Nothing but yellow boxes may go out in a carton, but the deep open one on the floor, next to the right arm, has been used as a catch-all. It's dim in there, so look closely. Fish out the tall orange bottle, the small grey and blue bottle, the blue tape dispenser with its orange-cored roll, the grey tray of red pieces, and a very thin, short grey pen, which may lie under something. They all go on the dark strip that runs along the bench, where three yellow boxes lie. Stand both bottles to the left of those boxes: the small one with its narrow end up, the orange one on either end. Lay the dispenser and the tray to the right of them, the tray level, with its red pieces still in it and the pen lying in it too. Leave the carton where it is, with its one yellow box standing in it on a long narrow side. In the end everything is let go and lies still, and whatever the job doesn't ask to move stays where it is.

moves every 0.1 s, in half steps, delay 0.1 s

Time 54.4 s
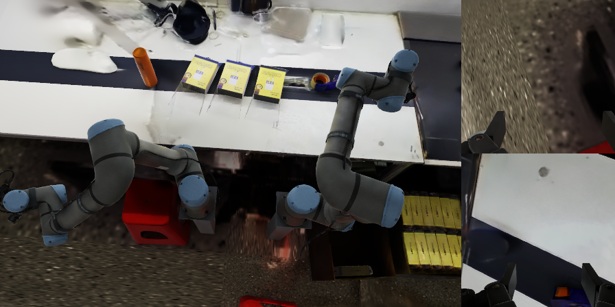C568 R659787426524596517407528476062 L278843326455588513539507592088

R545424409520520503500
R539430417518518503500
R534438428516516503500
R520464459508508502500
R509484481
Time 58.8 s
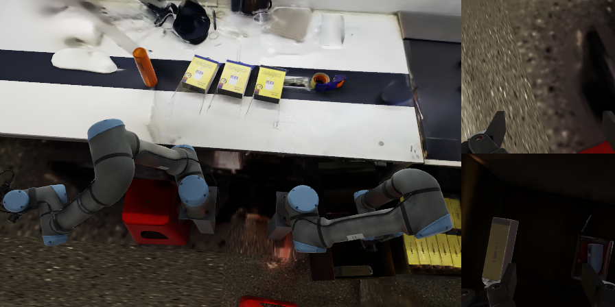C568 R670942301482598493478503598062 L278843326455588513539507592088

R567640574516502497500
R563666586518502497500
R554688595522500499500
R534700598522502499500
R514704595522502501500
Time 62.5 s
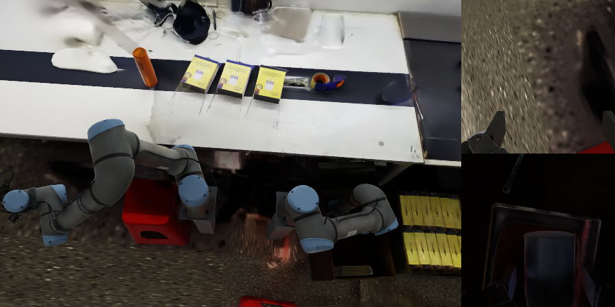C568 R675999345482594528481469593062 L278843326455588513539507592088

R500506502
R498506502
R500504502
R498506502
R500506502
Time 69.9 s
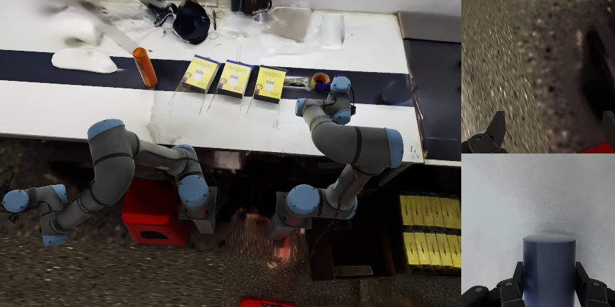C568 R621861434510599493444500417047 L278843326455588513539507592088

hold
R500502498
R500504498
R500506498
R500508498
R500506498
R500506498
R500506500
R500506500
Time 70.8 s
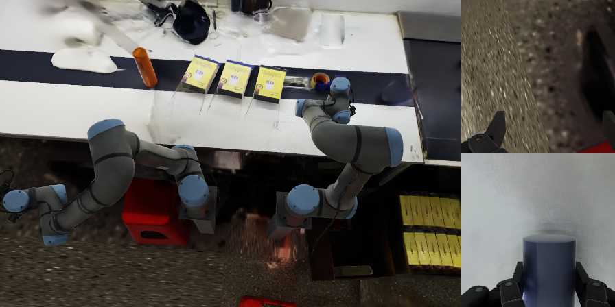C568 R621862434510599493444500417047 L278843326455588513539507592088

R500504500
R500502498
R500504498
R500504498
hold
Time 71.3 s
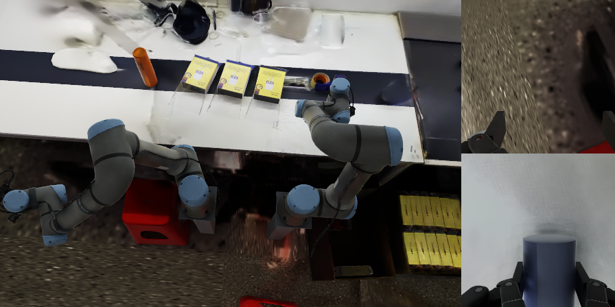C568 R621863434510599493444500417047 L278843326455588513539507592088

R500502500
R500504500
R500504500
R500504500
hold
R500504500
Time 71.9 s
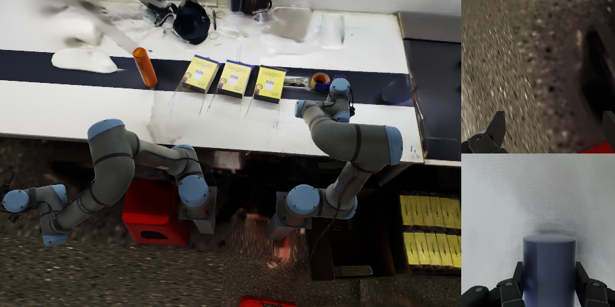C568 R621864434510599493444500417047 L278843326455588513539507592088

R500504498
R500506498
R500500500
R500500500
R500498498
hold
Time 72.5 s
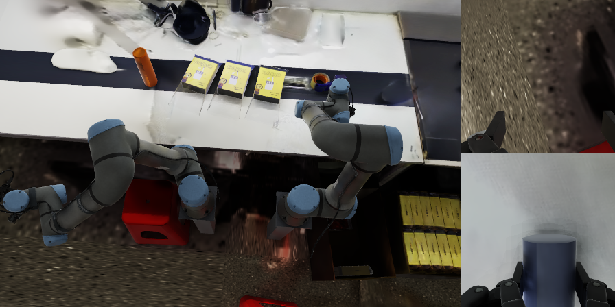C568 R621864434510599493444500417047 L278843326455588513539507592088

hold
hold
R500498502500500500520
R500498502500500500520
R500496502500500500520
R500498500500500500513
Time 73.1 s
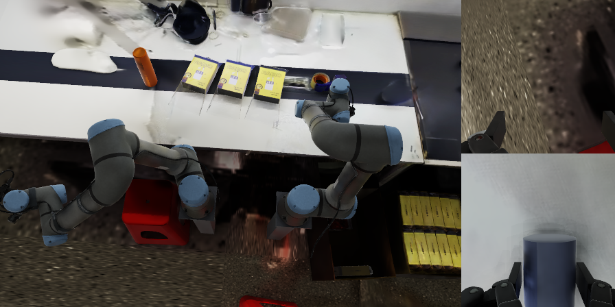C568 R621864434510599493444500417059 L278843326455588513539507592088

R500498500496500492500
R500500500489500483500
R500500500482500473500
R502502500478500469500
R502500500476500465500
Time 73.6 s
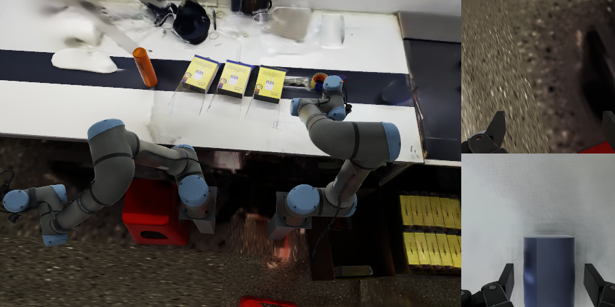C568 R621863433519597487444500417066 L278843326455588513539507592088

R502500500476500465500
R500500498478500465500
R500500498478500467500
R500500500478500465500
R502500502476500465500
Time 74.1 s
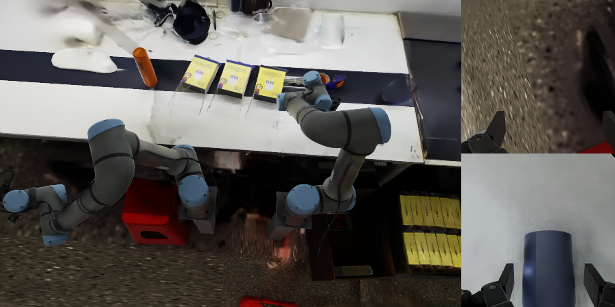C568 R621863433545584469444500417066 L278843326455588513539507592088

R502500500480500469500
R500500500482500473500
R500502500489500485500
R500502502496500494500
hold
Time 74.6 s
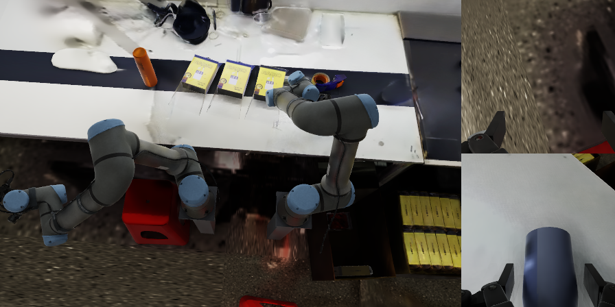C568 R621863433561568459444500417066 L278843326455588513539507592088

hold
hold
hold
R500500498498500500460
R500500498498500500460
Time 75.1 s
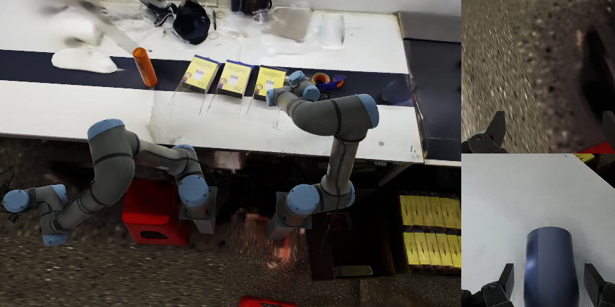C568 R621863434560569459444500417066 L278843326455588513539507592088

R500500498500500500460
R500500500500500500460
R500500500500500500460
R500500500500500500460
R500500502500500500460
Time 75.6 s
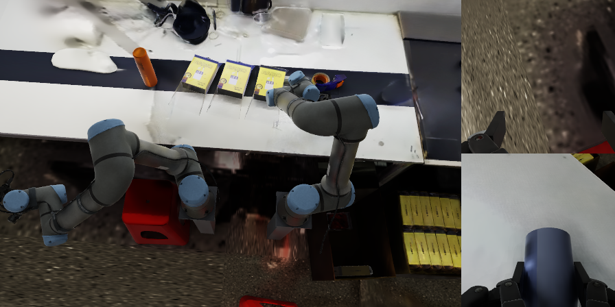C568 R621863433560568459444500417047 L278843326455588513539507592088

hold
hold
hold
R490472503504500500490
R480444507506500502490
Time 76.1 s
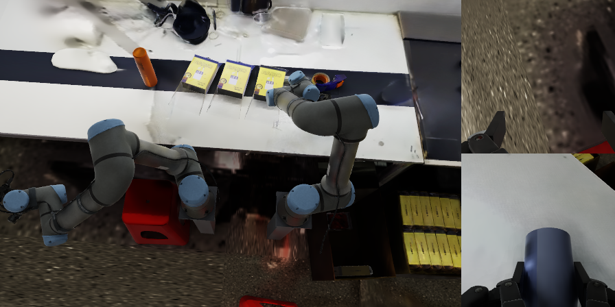C568 R621862433560568459444500417047 L278843326455588513539507592088

R449420521517502509490
R426418531525502515490
R404420538531504516490
R404422538531504516490
R402424540531504516490
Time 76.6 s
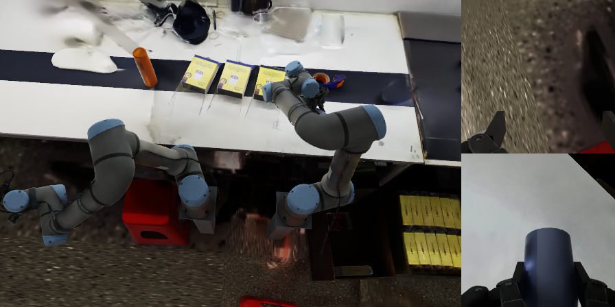C568 R607846438554579469442508419047 L278843326455588513539507592088

R404424538531502518490
R402424538533502518490
R402424538531502518490
R402424538533504516490
R402422540531504516490
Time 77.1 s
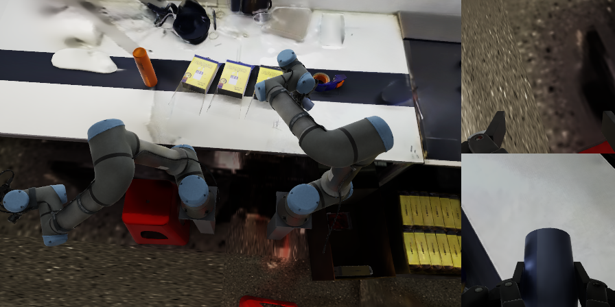C568 R586830447542590489438519423047 L278843326455588513539507592088

R402422538533504516490
R402422540531502518490
R402424538531502518490
R402422538531502518490
R402422538531502516490
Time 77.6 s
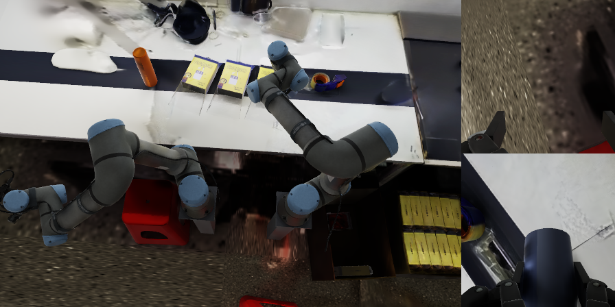C568 R564813456529595510434528431047 L278843326455588513539507592088

R402420538533504516490
R404420538531504516490
R404420538533504518490
R404422538531502518490
R402422538533502518490
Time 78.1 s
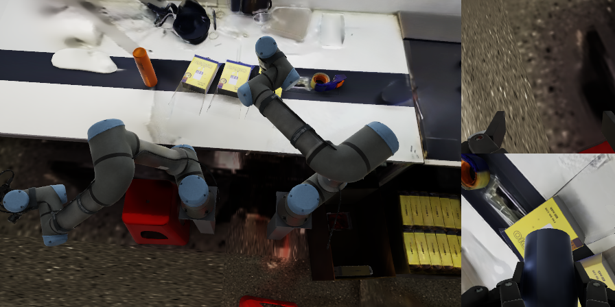C568 R542796464518593533428535440047 L278843326455588513539507592088

R402420538531502516490
R404420538531504516490
R404420538531504518490
R404424536531502518490
R402422536531502518490
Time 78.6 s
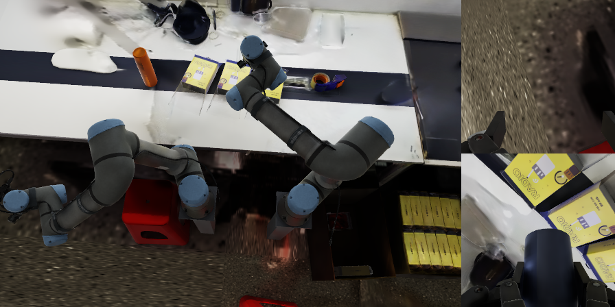C568 R520779473507583555422538451047 L278843326455588513539507592088

R402422538531502516490
R412430533529504514490
R424438529525502513490
R457464517514502507490
R480484507506500504490
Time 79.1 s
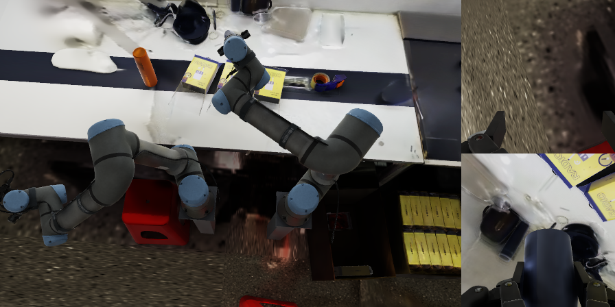C568 R501763480499570571416539461047 L278843326455588513539507592088

hold
hold
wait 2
R488506505498498502490
R459524519496496504490
R414554537494490508490
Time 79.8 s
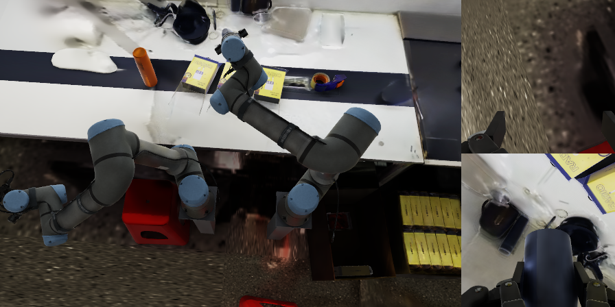C568 R498763481498569572416538461047 L278843326455588513539507592088

R369588554491486513490
R331620562489480515490
R310648568487478517490
R300676566487474519490
R299698558485472521490
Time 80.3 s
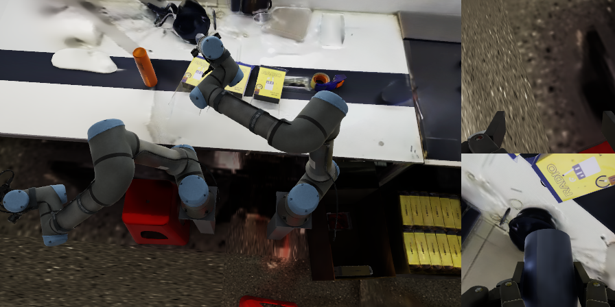C568 R466787494481573565419525448047 L278843326455588513539507592088

R307712548485472521490
R326716535487472519490
R347712519489474519490
R374696506491474517490
R402670498491478515490
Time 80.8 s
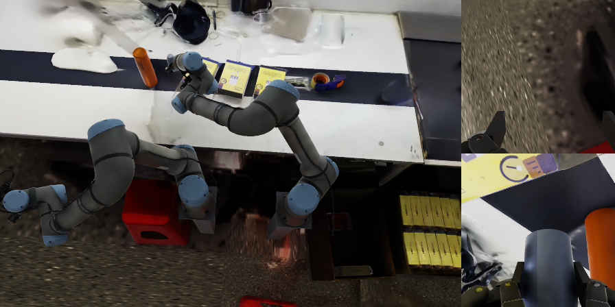C568 R426834502457574551429507429047 L278843326455588513539507592088

R432634494493484510490
R462582494496490506490
R484538499
R494508500
hold
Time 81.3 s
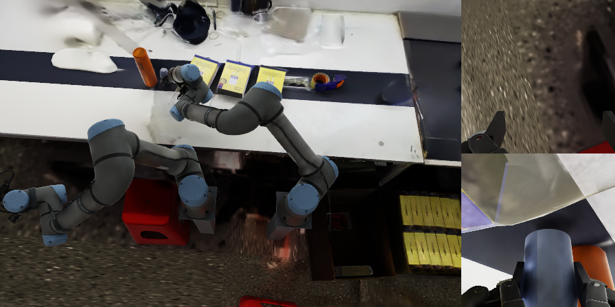C568 R414856501447573543437500423047 L278843326455588513539507592088

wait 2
R500504500
R500506500
R500506500
R500506500
R500506500
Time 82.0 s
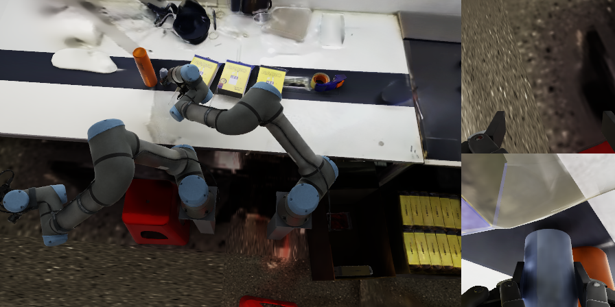C568 R414857501447573543437500423047 L278843326455588513539507592088

R500506500
R500504500
R500504500
hold
R500504500
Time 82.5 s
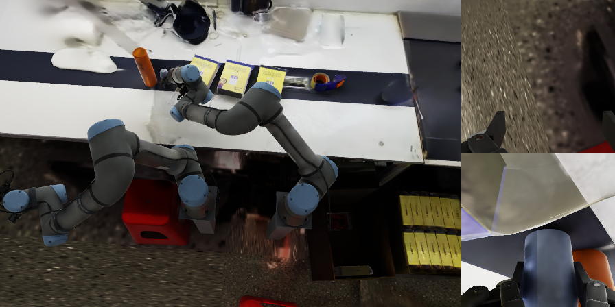C568 R414858501447573543437500423047 L278843326455588513539507592088

hold
R500504500
hold
R500504500
hold
